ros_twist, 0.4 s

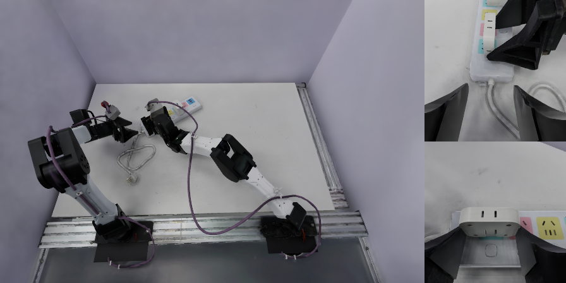R 471 236 59, 81 55 -22, 57 -82 1, 65. L 415 321 83, 56 -78 -29, -81 -59 3, 61. Camera -123 -1 857, 51 -3 -86, -3 -100 2

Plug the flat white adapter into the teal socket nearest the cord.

right_twist: {linear: {x: -0.001, y: 0.002, z: 0.008}, angular: {x: 0.01, y: -0.01, z: 0.00}}
right_gripper: {position: 0.030}
left_twist: {linear: {x: 0.000, y: 0.000, z: 0.000}, angular: {x: 0.00, y: 0.00, z: 0.00}}
left_gripper: {position: 0.060}
